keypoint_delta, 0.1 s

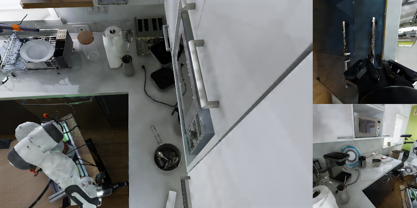R -173 1385 139, 85 45 27, 46 -89 3, 30. Camera 1315, 1 89 46, 100 -1 0

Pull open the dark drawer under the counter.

R507504503502497499498505499
